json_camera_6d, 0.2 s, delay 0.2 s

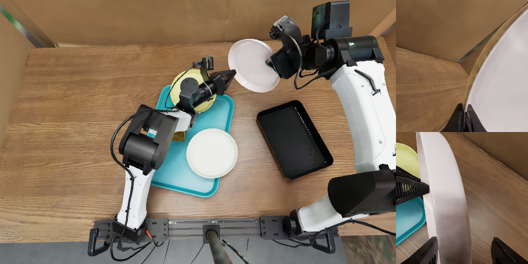R 221 -211 619, -29 -27 92, 79 -61 7, 44. L 118 -206 747, 81 -58 12, 34 29 -90, 3. Camera 788, -2 -33 -94
{"right": {"position": [0.221, -0.211, 0.619], "rotation": [-0.542, -0.742, -0.394, 0.787, -0.613, 0.070], "gripper": 0.044}, "left": {"position": [0.118, -0.206, 0.747], "rotation": [-0.485, -0.764, -0.427, 0.337, 0.288, -0.897], "gripper": 0.003}}

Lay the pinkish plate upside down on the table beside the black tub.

{"right": {"position": [0.216, -0.217, 0.640], "rotation": [-0.538, -0.754, -0.377, 0.794, -0.603, 0.074], "gripper": 0.044}, "left": {"position": [0.118, -0.206, 0.747], "rotation": [-0.485, -0.763, -0.427, 0.337, 0.288, -0.897], "gripper": 0.000}}
